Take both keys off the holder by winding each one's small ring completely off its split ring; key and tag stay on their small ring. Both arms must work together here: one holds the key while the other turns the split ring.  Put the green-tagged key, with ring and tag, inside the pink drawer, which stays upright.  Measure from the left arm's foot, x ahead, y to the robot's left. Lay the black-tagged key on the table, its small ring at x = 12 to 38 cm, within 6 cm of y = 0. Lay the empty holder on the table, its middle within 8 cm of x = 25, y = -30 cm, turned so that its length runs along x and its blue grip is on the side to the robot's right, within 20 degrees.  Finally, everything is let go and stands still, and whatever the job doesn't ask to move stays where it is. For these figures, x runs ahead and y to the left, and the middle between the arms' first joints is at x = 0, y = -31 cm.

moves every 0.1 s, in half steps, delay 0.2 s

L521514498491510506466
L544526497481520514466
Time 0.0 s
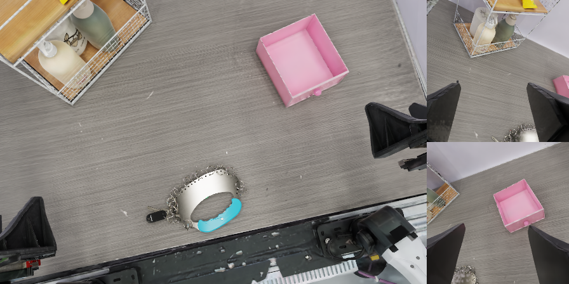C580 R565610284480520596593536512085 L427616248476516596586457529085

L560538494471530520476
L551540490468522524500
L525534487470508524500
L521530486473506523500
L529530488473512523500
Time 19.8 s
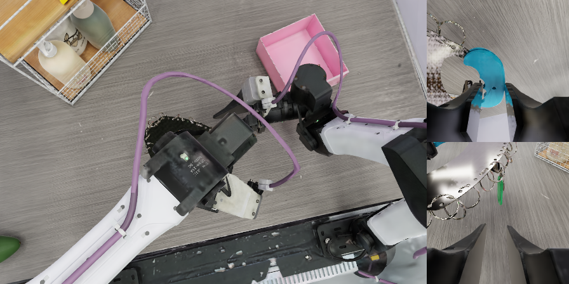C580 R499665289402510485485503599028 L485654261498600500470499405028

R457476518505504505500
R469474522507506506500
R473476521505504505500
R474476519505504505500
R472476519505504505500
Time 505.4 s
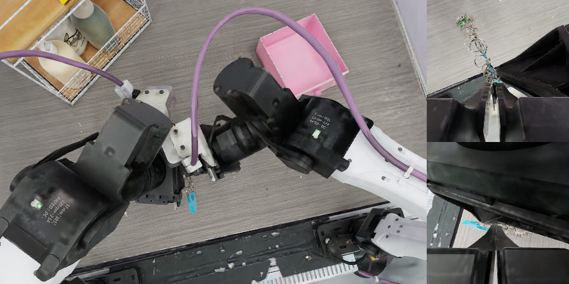C580 R486633260419546463460504592002 L485633259529591528596471494007

R498496502
R498496502
hold
hold
hold
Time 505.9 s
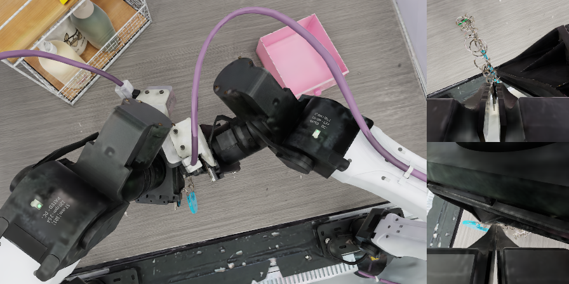C580 R486633260419546463460504592002 L485633259529591528596471494007

hold
hold
hold
hold
hold
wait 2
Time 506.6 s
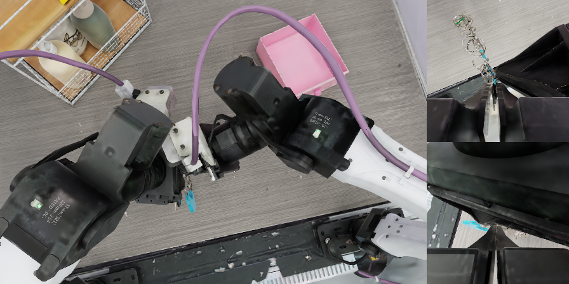C580 R486633260419545463460503592002 L485633259530591528595471494007

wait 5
R502502502 L503502496498500500494
R501502504502500498499 L504502491
R500502510504502499499 L507504485495502497494
R497500514506504501499 L508504481493502496494
R496502520508506502499 L509504475491504496494
R495500523510508502499 L511504470489504496494
R495500523510508502499 L511504470489506496494
R492500527512510502499 L511504466487506495494
R491500533514510503499 L513504460485506495494
R490498539516512503499 L513504456483508494494
R490500537516512503499 L513504458483508494494
R490498537516512503499 L513504458483508494494
R490498537514510503499 L513504458483508494494
R490500537514510503499 L513504458483508494494
R490500537514510503499 L513504458483508494494
R490502537514512501499 L513504460485506495494
R490502537514512501499 L512504462485506495494
R490502537514512501499 L512504462485506495494
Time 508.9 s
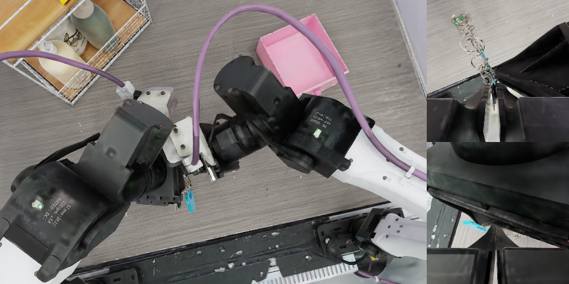C580 R485632260419545463459502591002 L485633258530592527596471494007

R490502537514512501499 L512504462485506495494
R490502537514512501499 L510504461485506495494
R490502537514512501499 L512504464485506495494
R490502537514512501499 L512504464486496487494
R492502537514512501499 L513504466488486479494
R492504537514512501499 L513502466489478473494
R492500537516512501499 L511496466490474469494
R492502539516512501499 L509494467489482475494
R493506542516514499499 L509492469488488479494
R495512542515514497499 L508490471489496485494
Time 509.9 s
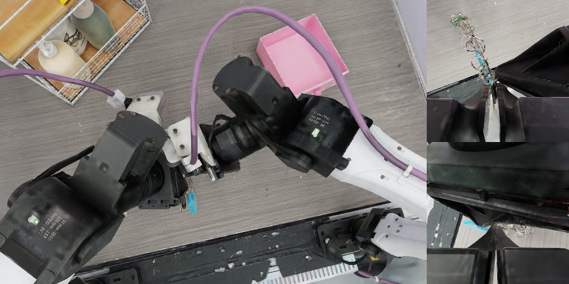C580 R486633260420546462459505591002 L486634258533589532593464503007

R497518542515516495499 L508488471489500485494
R497518544515516495499 L506488471490502488494
R497518544515516495499 L506488471490502488494
R497518544515516495499 L506488473490502488494
R497518542515516495499 L506488471490502488494
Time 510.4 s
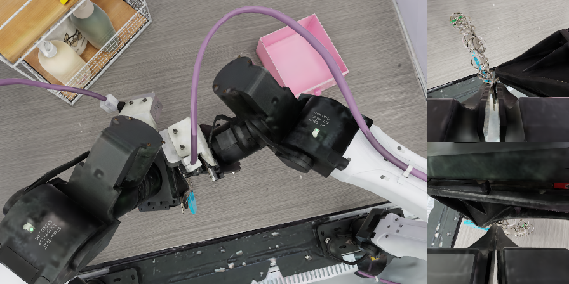C580 R486633260420546462459505591002 L486634258534588533592462507007

R497518542515516495499 L506488471490502488494
R497518544515516495499 L506488473490502488494
R497518544515516495499 L506488473490504488494
R497518544515516495499 L506488473490504488494
R497518544515516495499 L506488473490504488494
R499522543513516495499 L506486473492502488494
R500526541512516492499 L505486477493502486494
R502528539512516490499 L505484478495502487494
R504532538510516490499 L504482480497502487494
R505536536509516488499 L504480482497502487494
R507538534509516486499 L503478484499500487494
R507538534509516486499 L503480484499500487494
R507538534509514486499 L503480484499500487494
R507538534509516486499 L503480484499502487494
R507538534509516486499 L503480484499502487494
R507538534509516486499 L503480484499502487494
R507538534509516486499 L503478484499500487494
R507538534509516486499 L505480485499502487494
R507538534509516486499 L503480484499502487494
R509542535509516486499 L504478482499502487494
R511544537508516483499 L502478482499500487494
R513546537508518483499 L502478482499500487494
R515548538508518481499 L500478482499500487494
R515552538508518479499 L500478480498500489494
R516554540506520479499 L498478479498500489494
R516554540506520479499 L498478479498500489494
R516554540506520479498 L498478479498500489494
R516554540508518479499 L498478479498500489494
R516554540508518479499 L498478479498500489494
R516554538506518479499 L498478479498500489494
R516554538506518479499 L498478479498500489494
R516554540508518479499 L498478479498500489494
R516554540508518479498 L498478479498500489494
R515544528506516483499 L494482489503504495494
R513536517505512485499 L491484496507506497494
R513534517505512487498 L490486498507506497494
R510528510502508488499 L487486503512506502494
R509522506502506490498 L487488505513508505494
R507518504500504492499 L486488507515506507494
R506514501501502494499 L488490510515506505494
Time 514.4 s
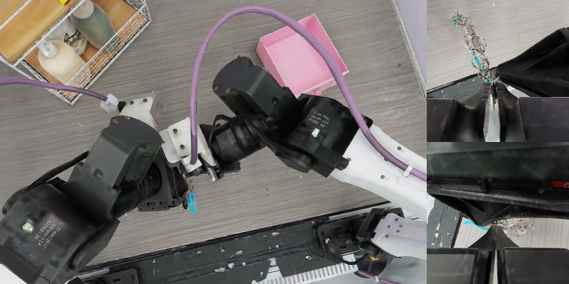C580 R486633260420546462459505591002 L486634257534588533592462506007

R504508499501502496499 L488490510513504505494
R502508498 L490490510512502502494
R500502498502500498499 L493490513512500501494
R498498498502500500499 L497490514512500501494
L497490514512500501494
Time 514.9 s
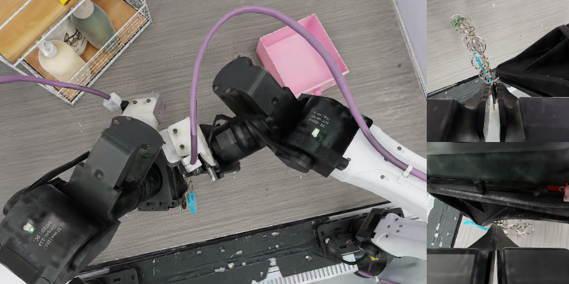C580 R486633260420546462459505591002 L486634258534588534593463502007

L495490513512500501494
L495490513512500501494
L495490513512500501494
L496490511510498500494
L496492509508498500494
L498492510506498499494
R502502498 L498494508
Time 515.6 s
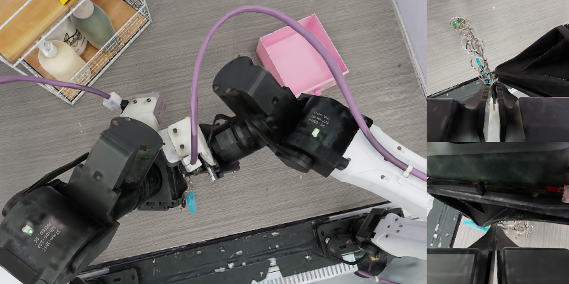C580 R486633260419545462459504591002 L486634258534587535593464500007

R503504496 L501496506
R503504496 L501498504
R503502496 L501498504
R503502496 L502498502
R503502496
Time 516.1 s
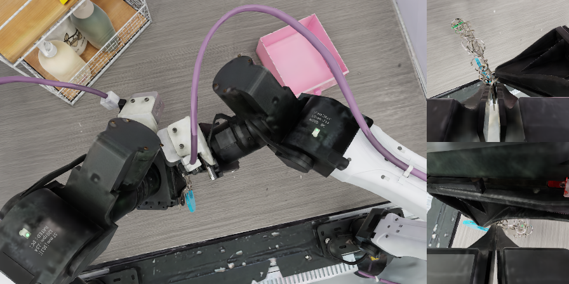C580 R485632261419546463460503592002 L485633259534586537593464500007

R503502495
R503502496
R503502495
R503502495
R503502495
R503502495
R503502496
R503502496
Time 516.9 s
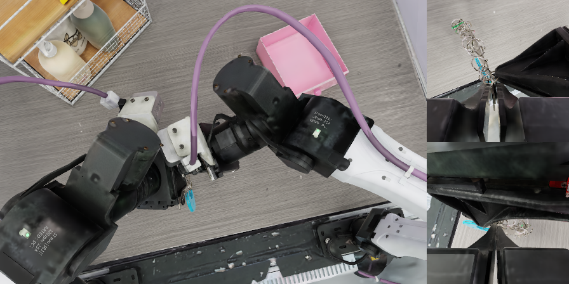C580 R486632261419546464460503592002 L485633259534586538593464500007

R503502496
R503502496
R501502496
R501502496
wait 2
R496498501502498502499 L509498498500500498494
R491496504505500505499 L517496495499498496494
R490494510507500508499 L522496490497498493494
R486492516509502508499 L528496485496496491494
R485490521511504508499 L528496481493500492494
R482488527514506509499 L528496475491502492494
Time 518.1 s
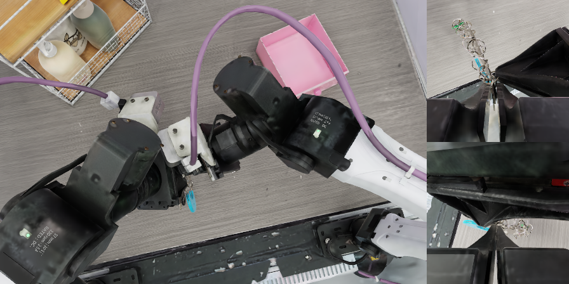C580 R486633260419546464460503592002 L486633259534586538593463501007

R480488535516508512499 L527498469489506492494
R479486543518510512499 L528498465486508491494
R478486548520512512499 L527500459483508492494
R476484554522514513499 L526502454481510492494
R476484556522514513499 L527502450481510492494
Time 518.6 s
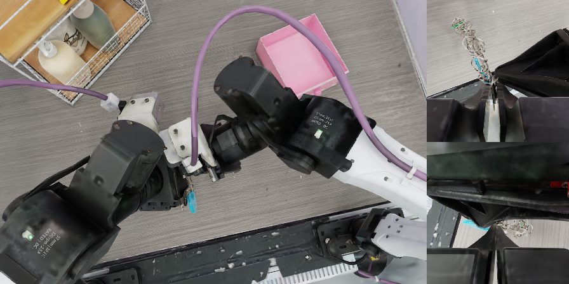C580 R486632260419547463460503592002 L486633259533586538593463502007

R475484562524516513499 L526504446479512492494
R473484568526516514499 L525506442477512491494
R473484572528518514499 L525506438477514493494
R473484570528518514499 L525506438477514493494
R471484568528516514499 L525506438477514493494
R471484568528516514499 L525506440477514491494
R471484568528516514499 L525506440477514491494
R471484568528516514499 L525506440477514491494
R471484568528518514499 L525506440477514491494
R471484568528516514499 L525506440477514491494
R471484568528518514499 L525506440477514491494
R477486550522514513499 L516508452481510494494
R483488533518510510499 L507508465484508497494
R483490531518510510499 L507508467484506497494
R489492524512508509499 L501508476488504499494
R493494515509506508499 L497508483491502502494
R494496511507504508499 L495508487491500502494
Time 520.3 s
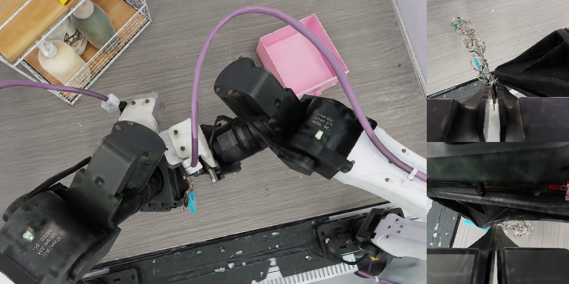C580 R486632260419547464460503592002 L486633258533586538593463503007

R494500507503500505499 L493508492495498505494
R495502503499498504499 L490508500500494508494
R495502503497498504499 L488508499500494508494
R495504503 L489504504492490500494
R496506501498498502499 L489500506482486490494
R496506501 L491500504482486490494
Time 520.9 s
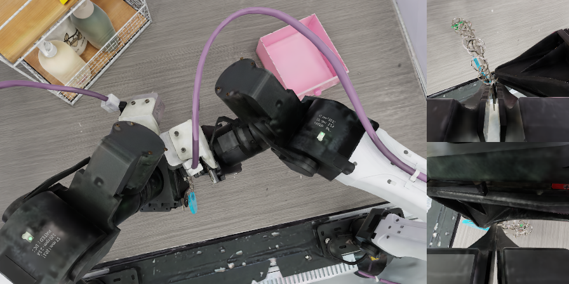C580 R486632260419547464461502592002 L487633258534586538593463503007

R496506501 L493498503476486487494
R496506501 L495500505477486491494
R496506501 L493500505473484490494
R496506501 L495500505472484488494
R496506501 L495502503472484488494
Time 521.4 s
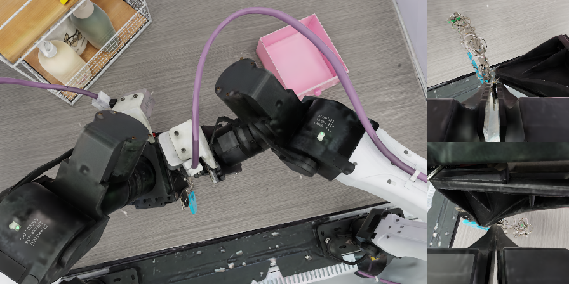C580 R486632260419547464461502592002 L486632259539586532589456511007

R496506501 L493502503470484488494
R498506502 L496504501477486493494
R500504500 L498502500482490496494
L500502500488494499494
L498502500490494500494
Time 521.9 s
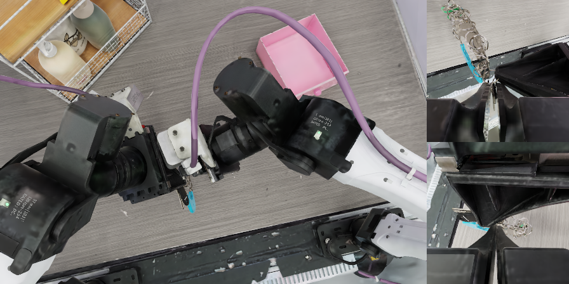C580 R486632260419546464460502592002 L485632259544586525584451522007

R502504500 L500502500490494500494
R502504500 L500502500490496500494
R502504500 L500502502492496500494
L500502502496498501494
hold
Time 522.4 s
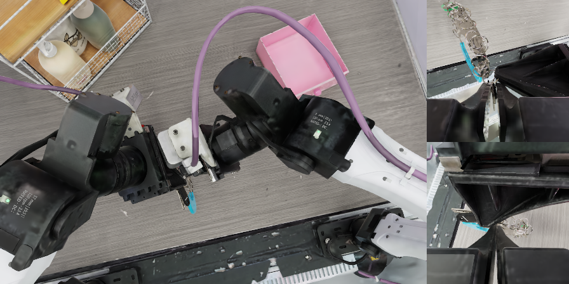C580 R486632260419545463459503591002 L485632259544587523583451525007

hold
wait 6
R500500502500500498514
R500500502500500498511
R500500502500500498509
L496506497
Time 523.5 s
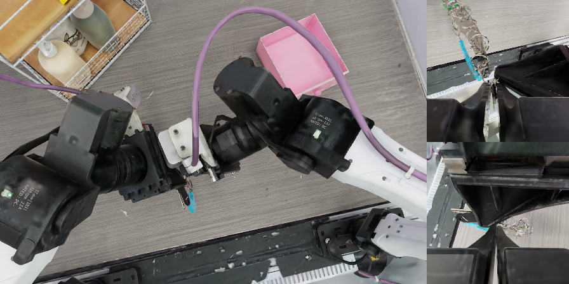C580 R486633260419545463459503591008 L486632259544587522583451527007

L493510492
L495510493
L495510493
R500494502 L495510493
R498492502 L495510495
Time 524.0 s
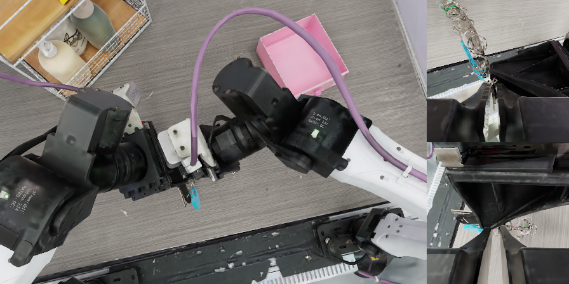C580 R486633260420546462459504591013 L486631260545586524583450526007

R498492502 L495510495
R498490502 L495510493
R498492502 L495508493
R498494502 L495506495
L496502497
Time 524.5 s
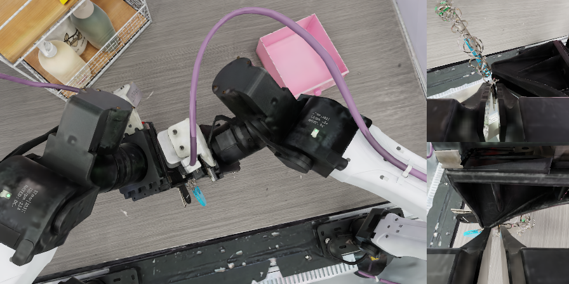C580 R486633260420547462459504591013 L486632260544587523583451526007

hold
R500500500496500509500
R500500500492500519500
R500500500488500526500
R505498497485500532500
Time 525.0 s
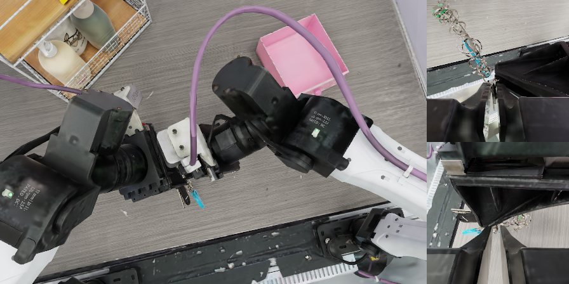C580 R485633260419546463459503591013 L485632259544587522583452527007

R502484498486500538500
R501476496485498540500
R499472496489496532500
R499472496493496525500
R501474496496496518500
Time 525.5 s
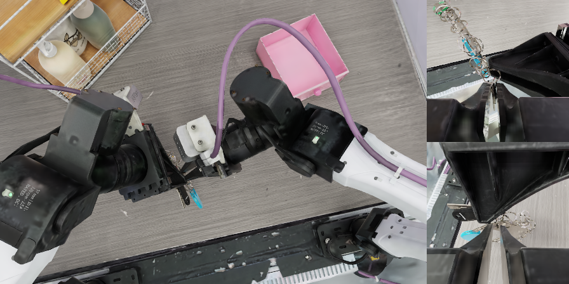C580 R486637260414534461460505592013 L485633259543587522583452527007

R507484495498498512500
R511492494497498505500
R511496494
R509494496
R507498497
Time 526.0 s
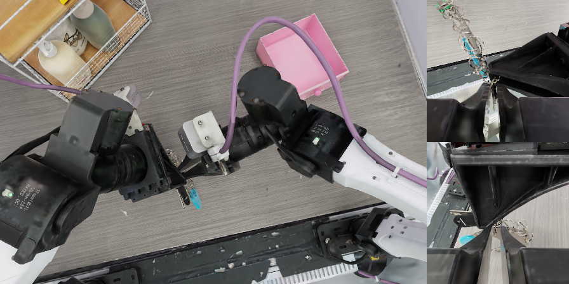C580 R484634260412525459459503591012 L485633259543587522583452527007

R504502499
R502504500
hold
hold
hold
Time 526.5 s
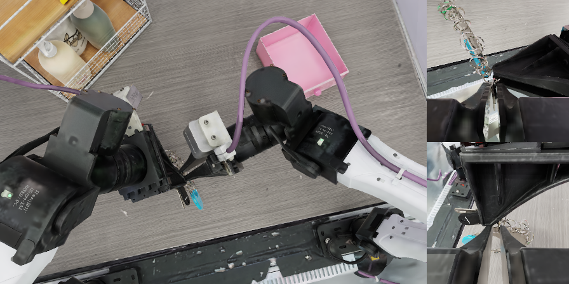C580 R486633259412523458458503591012 L485632259543587522583452527007

hold
hold
hold
hold
hold
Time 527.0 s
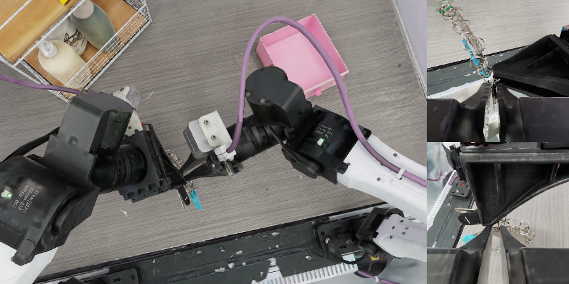C580 R486633259412523458458503591012 L485632259543587522583452527007

hold
hold
hold
hold
hold
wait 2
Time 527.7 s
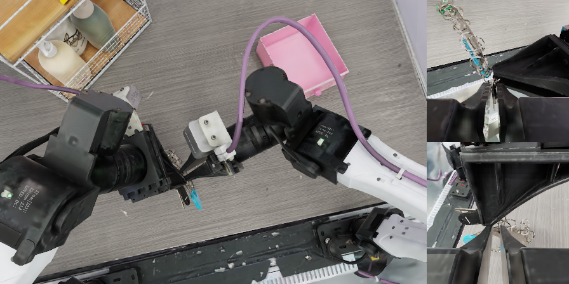C580 R486633259412523458458503591012 L485632259543587522583452527007

hold
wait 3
R500500502503500496500
R499500504506500491500
R499500506509500486500
R498500508512500484500
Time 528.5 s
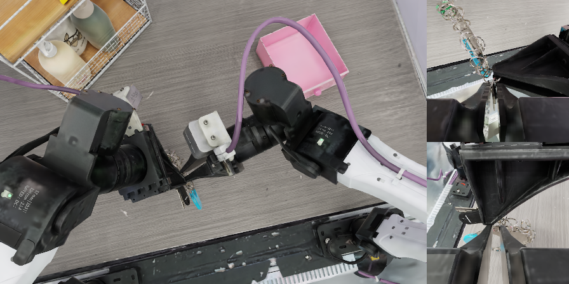C580 R486633259412524458458504591012 L485632259543587522583452527007

R501512506510500480500
R502522500509500475500
R501524496506498481500
R499520494505498487500
R501520494502498492500
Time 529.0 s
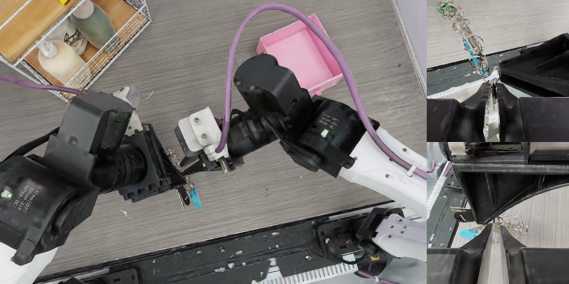C580 R486631262414532461459501591012 L485632259543587522583452527007

R497514493
R495508493
R495506493
R495506495
R495502495
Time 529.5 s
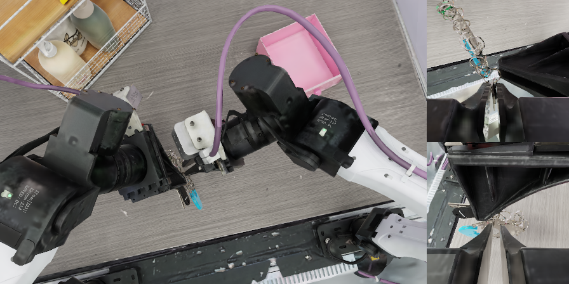C580 R487633262415538462460501591012 L485632259543587522583452527007

hold
R498496500
R500496502
R500496502
hold
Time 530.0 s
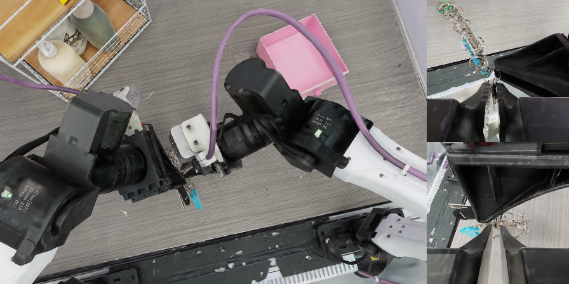C580 R486634261416538461459502591012 L485632259543587522583452527007

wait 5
R500498500501500496500
R500496500503500495500
R500498498504500491500
R501506494505500487500
R504514493502500488500
R503518495500500490500
R505518497500500492500
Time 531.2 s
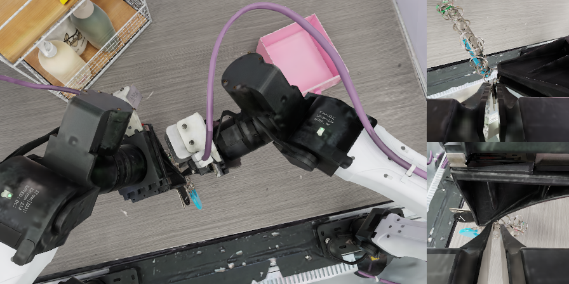C580 R485631261417540462458500591012 L485632259543587522583452527007

R505514497499500494500
R503512496
R503508496
R501506496
R500504498
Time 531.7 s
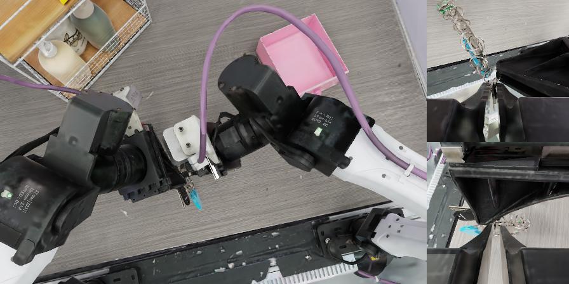C580 R486633261418543462459501591012 L485632259543587522583452527007

hold
hold
R500502500498500500487
R500502500498500500487
R500502500498500500494
hold
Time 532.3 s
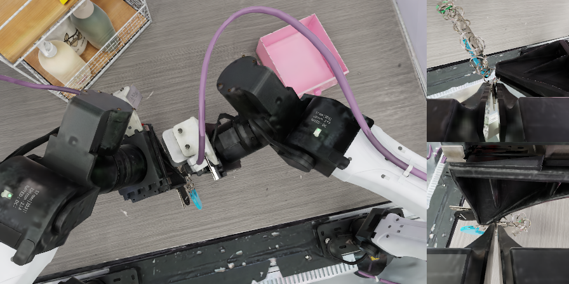C580 R486633261418544462458501591006 L485632259544587522583452527007

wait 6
L500500500502500502494
L502500500505502507494
L502502498508504510494
L502504498512504513494
R500498502 L506504493517506518494
R501496504504502501498 L508504489521510519494
R498494512505504503498 L510502484514510513494
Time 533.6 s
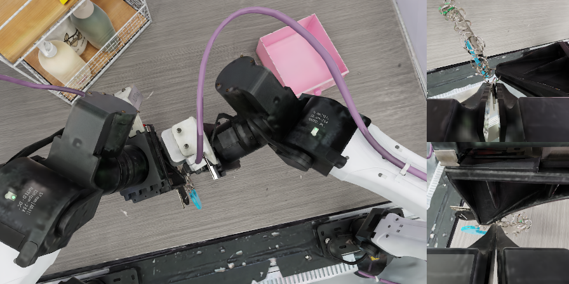C580 R486634261419544462458502591002 L485633259540588524585454525007

R496494518509508504498 L508502481505510507494
R496494520510508502498 L507498485502506502494
R495494525512510502498 L508500479498508500494
R493494531513512505498 L509500475496508499494
R492494537515512505498 L510498471494508499494
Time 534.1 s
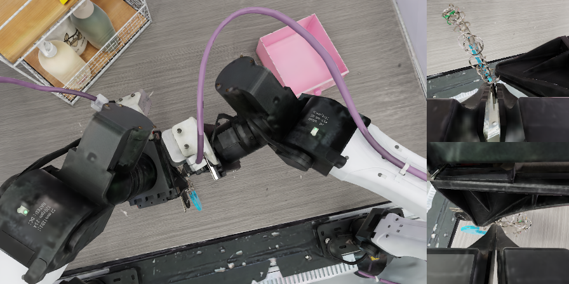C580 R486634260419543461458503591002 L486634258536589527589458520007

R491492541515514505498 L511498468492510498494
R490492537515512505498 L511498468494510499494
R491492535515512505498 L511498470494510499494
R491492535515512505498 L511498470494510499494
R491492535515512505498 L511498470494508499494
R491492535515512505498 L511498470495508497494
R491492535515512505498 L511498470493508496494
R491492535515512505498 L511498470493508496494
R491492533515510505498 L512496472493508496494
R491492533515510505498 L512496474493508496494
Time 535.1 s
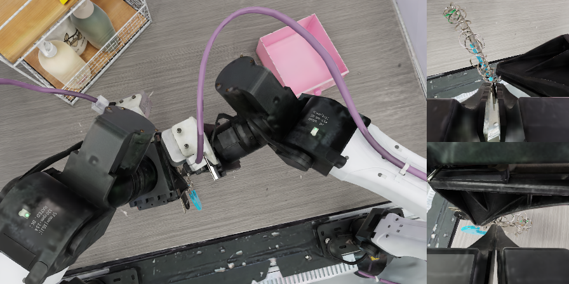C580 R486634260419543461458503591002 L486634257535589528589459520007

R491492533515510505498 L512496474493508496494
R491492533515512505498 L512496474491508496494
R491492533515512505498 L512496474491508496494
R487490540517512506498 L515496468489510494494
R486488546521514506498 L516496463487510493494
R485486552523516509498 L519496457486512491494
R482484557525518509498 L522494454484514490494
R481480561526518512498 L525494448482514488494
R480478567530520512498 L526494442478516487494
R476476573532522513498 L529494439477518485494
R475474579534524515498 L532492433475518484494
R475474579534524515498 L532492433475518484494
R472472584536524516498 L536492428473520484494
R471468590539526516498 L536492424471522482494
R471468590539526516498 L538490424471522482494
R471468590539526516498 L538490424473522482494
R471468590539526518498 L538490426473522482494
R471468590539526516498 L538490426473522482494
R471468590539526516498 L538490426473522482494
R471468590539526516498 L538490426473522482494
R471468590539526516498 L538490426473522482494
R471468590539526516498 L538490426473522482494
R471468590539526518498 L538490426473522482494
R473466590539526518498 L535494423471520484494
R473466590539526518498 L529496422470520486494
R475464591539528518498 L523500419468518489494
R475462591539528518498 L520504416467518491494
R477462591539528518498 L514506415464518495494
R476460593539528518498 L510510412464516496494
R478460594539528518498 L504514411462516498494
R480458594539528518498 L501516408461514502494
R478458594539528518498 L501516408461516502494
R480456594539528518498 L495520407458514503494
R482454594539528518498 L492522404458514505494
R482454594539528518498 L492522404458514505494
R482456594539528518498 L492522404458514505494
R482454594539528518498 L492522404458514505494
R480456594539528518498 L492522404458514505494
R482456594539528518498 L492522404458514505494
R482456594539528518498 L492522404458514505494
R482454594539528518498 L492522404458514505494
R482454594539528518498 L492522404458514505494
R482454594539528518498 L492522404458514505494
R482452594539528518498 L488524401456514507494
R482450594539528520498 L484526401455512509494
R482446594541528521498 L481528398453512510494
R482444594541528521498 L479530395452512512494
R482440596540528523498 L476532393450512514494
R482438596540528523498 L472534392450512516494
R482436596542528523498 L468536389447512517494
R484432597542528525498 L465538386447510519494
R484430597542528525498 L461542383444510523494
R484428597542528525498 L458544381444510525494
R484428597542528525498 L458542381444510523494
R484428597542528525498 L457542383444510523494
R484428597542528525498 L457542383444510523494
R484428597542528525498 L457542383444510523494
R484428597542528525498 L457542383444510523494
R484428597542528525498 L457542383444510523494
R484428597542528525498 L457542383444510523494
R484428597541528527498 L457542383444510523494
R485424599543530528498 L458544381444510525494
R487422599543530528498 L456544380444510525494
R489418602543530528498 L454544380441510526494
R489416602543530529498 L452546379441510526494
R490412604545530530498 L450546377441510528494
R492410605545530530498 L448548377441510528494
R494406607545530530498 L447548374440510530494
R496404607544530532498 L447548374438510530494
R498400608544530532498 L445550374438510532494
R496402607546528532498 L443550373438510532494
R496402605546528532498 L443550372438510532494
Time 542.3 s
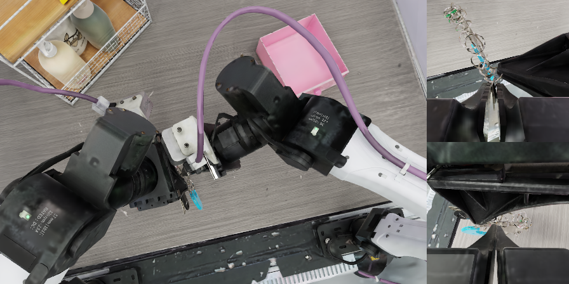C580 R486634261419543461458503591002 L486634257534590528589460519007

R494402605546528532498 L442550369436510531494
R494404605547528530498 L442550369436510531494
R495404603547528530498 L442550369436510531494
R495404603547528530498 L442550369436510531494
R495404603547528530498 L442550369436510531494
R495404603547528530498 L442550369436510531494
R495404603547528530498 L442550369436510531494
R495404603547528530498 L442550369436510531494
R495404603547528530498 L442550369436510531494
R495404603547528530498 L442550369436510531494
R495404603547528530498 L442550369436510531494
R500500500500500500498 L500500500500500500494
hold
R501498504
R501498506 L497504493
R496496518505504503498 L499504484494502501494
R490496527511508504498 L503504474490504500494
R487494534515510505498 L505506466486506499494
R483490541517514508498 L507506458482508498494
R479488549521516508498 L508506453480510498494
R478484555526518512498 L511506447476510497494
R475482560530520512498 L512506443475512495494
R474478564534524515498 L513506437471514494494
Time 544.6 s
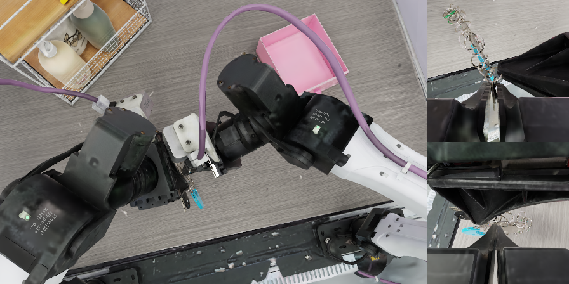C580 R486633261418543461459504591002 L486634258535589529589459519007

R476474566536524516498 L512508433468514497494
R475470570535524518498 L513510429467512501494
R476468573535524518498 L514508433467512499494
R478468575535524518498 L516508434467512499494
R478466575537524518498 L516506436467512499494
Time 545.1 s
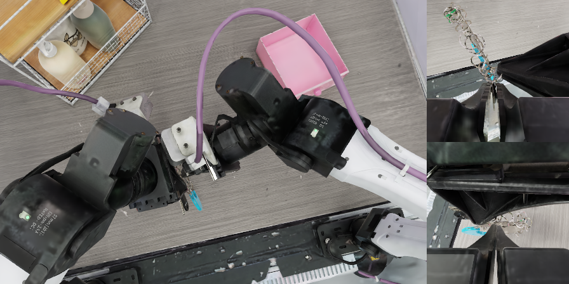C580 R486634260419543461459504591002 L485634257534590528590460519007

R478468575537524518498 L516506436467512499494
R478466575537524518498 L516506436467512499494
R478468577535524518498 L516506436470512498494
R478468577535524518498 L515508438470512498494
R478468577535524518498 L515508438470510498494
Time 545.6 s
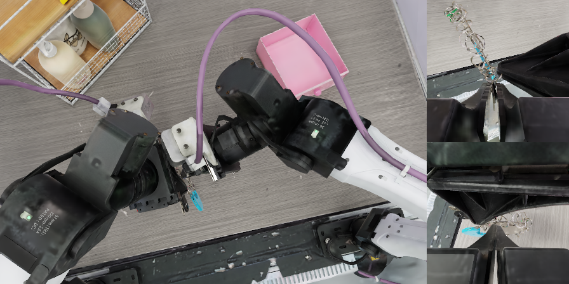C580 R486634260419543461459504591002 L485634256533590527590461519007

R478468577535524518498 L515508438470510498494
R478468577535524518498 L515508438470512498494
R478468577537524518498 L515508438470510498494
R478468577537524518498 L515506438470510498494
R478468577537524518498 L515508438470510498494
R478468577537524518498 L515508438470510498494
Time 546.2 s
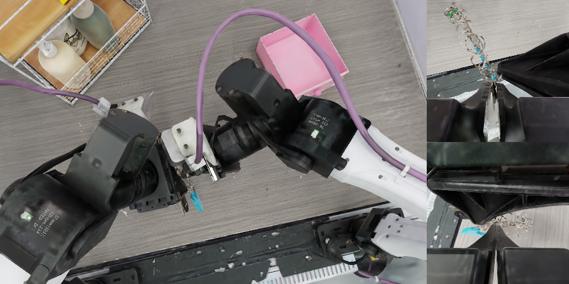C580 R486634260419543461459505591002 L485634256533590527590461519007

R478468577537524518498 L515506438468510497494
R478468577537524518498 L515506438468510497494
R478468577537524518498 L515506438468510497494
R478468577537524518498 L515506438470510498494
R478468577537524518498 L515506438468510497494
R478468577537524518498 L515506438468510497494
R477458579537524520498 L513510437471510492494
R478450583538524522498 L513512437472510486494
R478444583540524525498 L511516437475510482494
R478438585541526527498 L509518437476510477494
R478436585541524527498 L508522434469510483494
R478432583541524529498 L504524431463510490494
R480430584541524529498 L499528428458510497494
R480428584541524529498 L496532423457510501494
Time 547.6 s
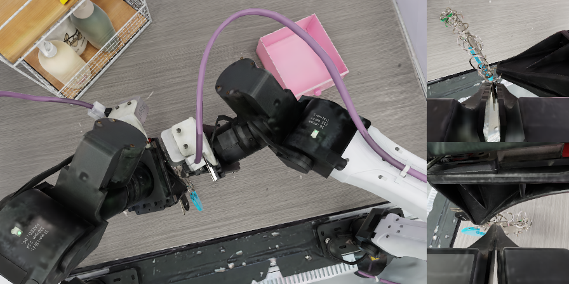C580 R486634260418543461459504591002 L485634257539586533587455517007

R480428584541524529498 L492536421454508503494
R480426584541524529498 L489540418454508507494
R480426584541524529498 L487540416452508506494
R480426584541524529498 L484544413451508508494
R480426584540524531498 L478546410449508510494
R480426584540524531498 L477548407448508512494
R480424584540524531498 L477548405448508512494
R481424582540524531498 L477548405448508512494
R481424582540524531498 L477548405448508512494
R481424582540524531498 L477546405448508512494
R481424582540524531498 L477546405448508512494
